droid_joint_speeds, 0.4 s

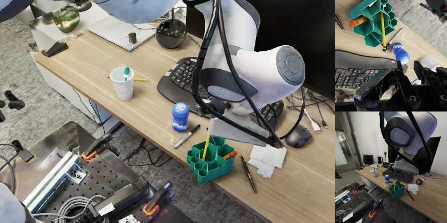R joints -3 17 -19 -123 47 123 -95, 535 -93 222, 12 53 -84, -68 66 32, 30. Camera 71 -407 817, 48 49 -73, 70 -71 -1

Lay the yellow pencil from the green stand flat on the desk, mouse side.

[-0.12, 0.21, 0.02, 0.23, 0.05, -0.16, -0.23, 0.66]
